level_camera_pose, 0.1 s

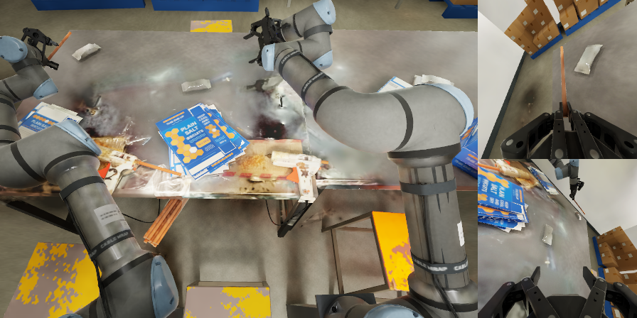R 38 564 823, -75 61 26, -23 -61 76, 88. L -822 660 873, -37 65 66, 85 53 -4, 12. Camera 744, 1 86 51, 100 -1 0
R509641456425561526477439576088 L295665468463565566585553496012

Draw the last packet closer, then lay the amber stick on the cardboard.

R509641456425561527477439576088 L295671468463565566585553495000
